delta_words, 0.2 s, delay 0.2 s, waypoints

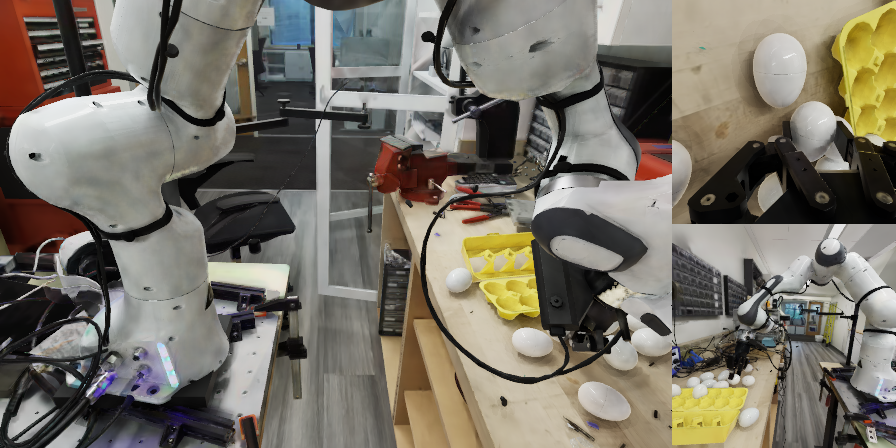R 391 445 514, 9 88 47, 17 -47 86, 45. Camera 489, 1 45 89, 100 -2 0

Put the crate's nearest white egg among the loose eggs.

R up 1 near 1 tipaway 0 close 40
